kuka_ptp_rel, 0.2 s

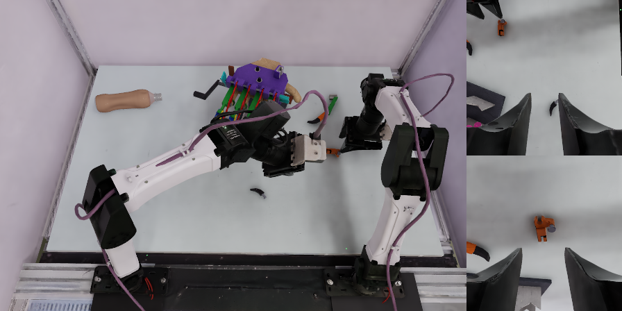R joints -4 119 96 -68 0 93, 398 -301 67, -1 0 -100, -99 13 1, 48. L joints -56 101 96 -40 19 34, 229 -104 228, 10 -74 -66, -98 5 -21, 30. Camera -174 18 958, 51 2 -86, 2 -100 -1

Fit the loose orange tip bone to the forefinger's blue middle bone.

R: PTP_REL {A1 -0.04, A2 -0.05, A3 -0.61, A4 0.49, A5 -0.04, A6 0.25}
R: GRIP(49.4)
L: PTP_REL {A1 -0.16, A2 -0.20, A3 -0.08, A4 0.02, A5 -0.27, A6 0.06}
L: GRIP(30.7)
